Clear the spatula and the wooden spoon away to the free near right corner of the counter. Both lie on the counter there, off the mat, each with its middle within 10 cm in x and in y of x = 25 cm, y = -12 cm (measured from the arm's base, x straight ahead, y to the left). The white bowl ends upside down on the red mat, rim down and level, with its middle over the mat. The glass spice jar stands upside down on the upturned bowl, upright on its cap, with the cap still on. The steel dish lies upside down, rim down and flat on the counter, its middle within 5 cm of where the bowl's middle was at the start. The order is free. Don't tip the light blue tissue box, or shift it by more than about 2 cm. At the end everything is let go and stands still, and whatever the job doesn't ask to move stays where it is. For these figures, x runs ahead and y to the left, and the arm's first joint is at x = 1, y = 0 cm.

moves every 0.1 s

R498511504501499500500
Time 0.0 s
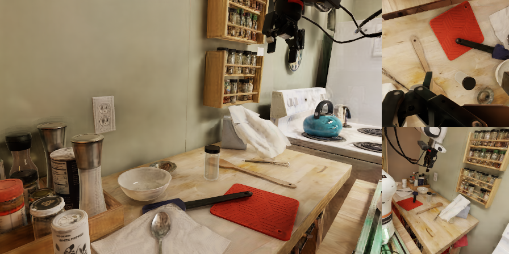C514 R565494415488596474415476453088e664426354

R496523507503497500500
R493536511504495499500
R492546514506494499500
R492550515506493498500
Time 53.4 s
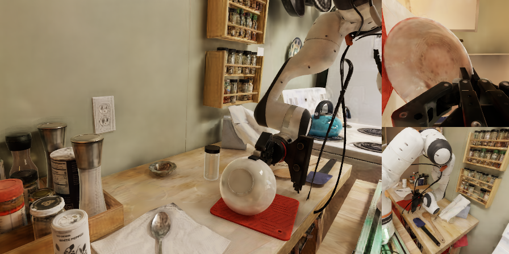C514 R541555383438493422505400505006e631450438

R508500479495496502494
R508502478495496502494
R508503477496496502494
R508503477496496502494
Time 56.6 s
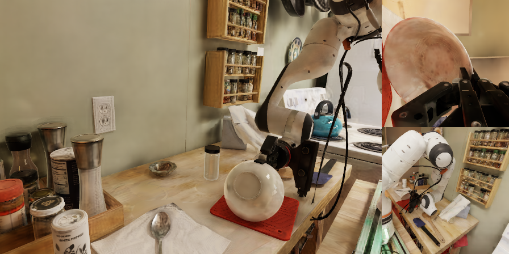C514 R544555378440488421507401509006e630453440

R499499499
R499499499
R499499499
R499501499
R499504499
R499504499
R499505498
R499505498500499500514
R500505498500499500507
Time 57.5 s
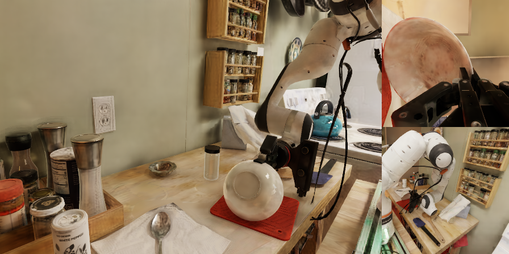C514 R543555378440487421508401510011e630453440

R500505498500499500506
R500506498
R501507498
R501507498
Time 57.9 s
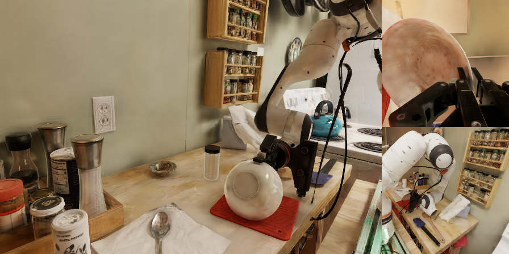C514 R543554378440487421508401511013e630453441

R501507498
R501507498
R501507498
R501507498
R501507498
R503509501504499497506
R506511504507499495506
R509514508511499492513
R511517512515499489508
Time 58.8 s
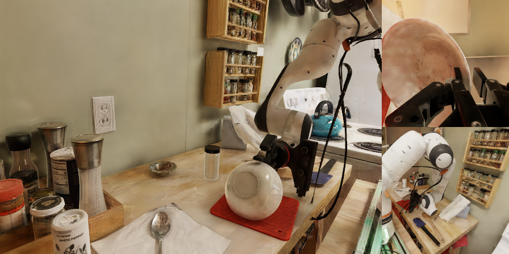C514 R543555379440488421507401509025e630452440

R514521514519499486514
R516522514521499484508
R516520512521499483515
R515519508520499482508
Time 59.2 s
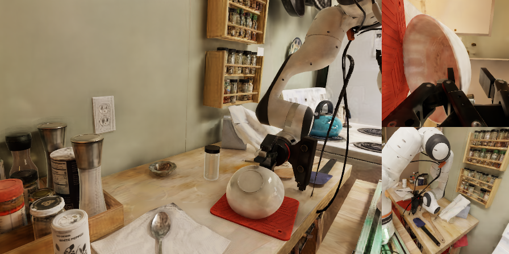C514 R545560383439505421499400495042e629445434

R513519505520499482514
R512520503520499482507
R511522502520499482514
R511524501520499482508
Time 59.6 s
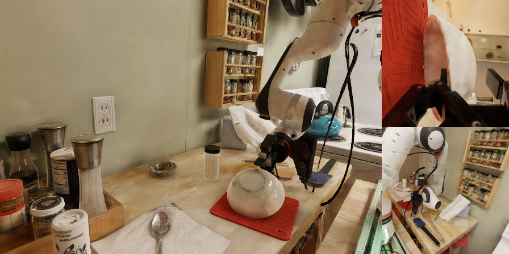C514 R546565385441524423487403480058e627438425

R512524503520499482515
R513523505519500483509
R514522508517500484507
R516522511516500486500
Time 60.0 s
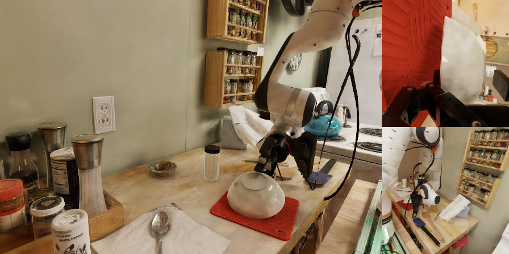C514 R548571386445540427477409467070e624434418

R518520514512500488500
R518518517509501491500
R521513522506501493500
R525509526505501494500
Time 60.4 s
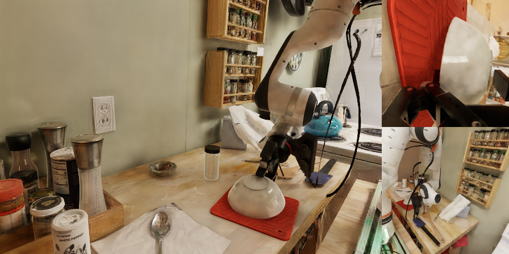C514 R550575389446547430473412462070e624433416

R528492530504500495500e508483471
R528475532504500495500
R525463528503500495500
R522458523504499495500
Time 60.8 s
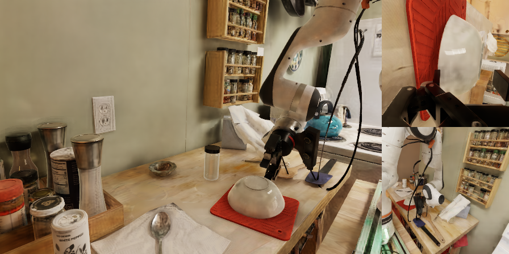C514 R554570396445546430474411462070e626430412

R520469514505499494500
R519483506505499493500
R519494501504499493500
R517500499502499493500
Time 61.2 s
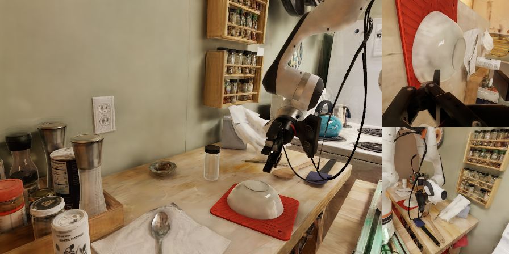C514 R556563399445548431473412460070e626425401

R514502499502499494500
R513502500501499494500
R510501501502500495500
R508500502502500497500
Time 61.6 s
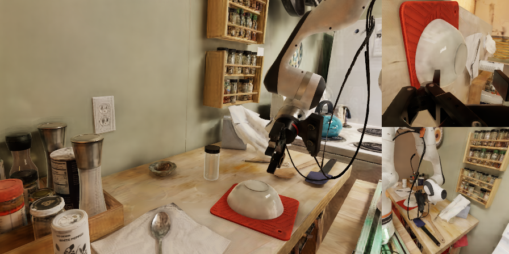C514 R558564398448550431470413460070e626425399

R505500502
R502500501
hold
hold
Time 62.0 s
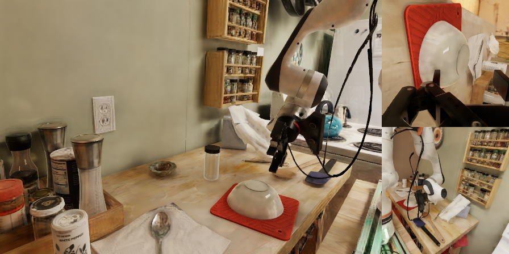C514 R560564399449552432469415458070e626424397

R498501499
R498501499
R498501499
hold
hold
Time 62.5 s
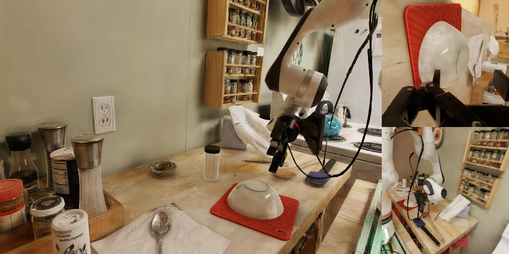C514 R560564399449552432469415458070e626424397

hold
hold
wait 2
R498500501
R498500502
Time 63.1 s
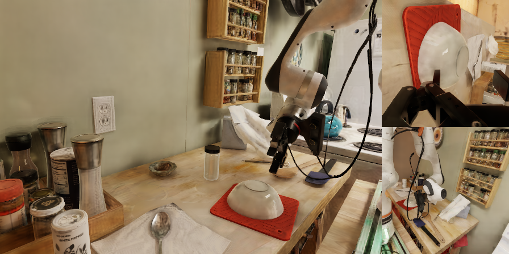C514 R560564398449551431469414459070e626424398

R498500502
R499500502
hold
hold
